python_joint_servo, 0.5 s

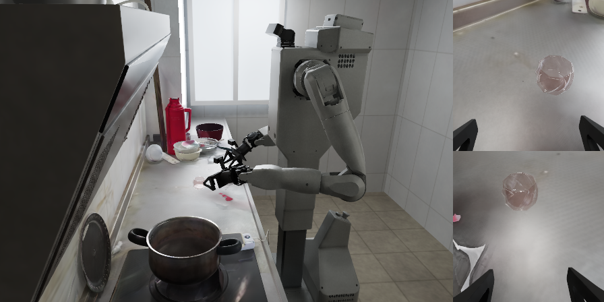R joints 43 -17 2 128 -3 -23 15, 332 -170 80, 77 37 -52, 43 -90 -1, 65. L joints -21 20 -15 -116 3 22 26, 431 48 94, 63 -66 -40, -72 -70 1, 89. Camera 528 1513 776, -11 -93 -34, -99 11 0
right.servo_j([0.758, -0.295, 0.043, 2.231, -0.047, -0.408, 0.263])
right.gripper.move(0.065)
left.servo_j([-0.367, 0.344, -0.265, -2.024, 0.047, 0.379, 0.449])
left.gripper.move(0.089)

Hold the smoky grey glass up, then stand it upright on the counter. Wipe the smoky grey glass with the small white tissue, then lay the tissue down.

right.servo_j([0.808, -0.354, 0.102, 2.238, -0.003, -0.376, 0.297])
right.gripper.move(0.066)
left.servo_j([-0.229, 0.358, -0.402, -1.914, 0.006, 0.343, 0.551])
